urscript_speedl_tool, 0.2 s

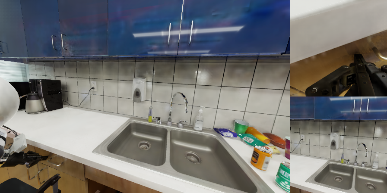R -621 531 520, 41 61 68, 82 9 -57, 1. Camera 598, 1 17 99, 100 -6 0

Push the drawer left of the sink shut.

speedl(in_tool([-0.003, 0.003, 0.001, 0.00, 0.00, 0.00]), a=5)
rq_move(254)
